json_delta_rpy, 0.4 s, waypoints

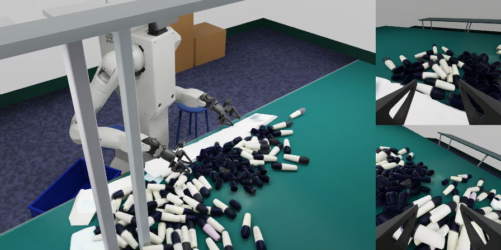R 465 -250 164, 85 32 -43, 44 -87 22, 89. L 453 250 156, 94 2 -33, 2 -100 -1, 89. Camera 1203 -1325 1304, -47 68 -56, 82 57 0

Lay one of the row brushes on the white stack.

{"right": {"position": {"x": 19.0, "y": -12.7, "z": 5.3}, "rotation": {"roll": -14.8, "pitch": 4.8, "yaw": 22.6}}}
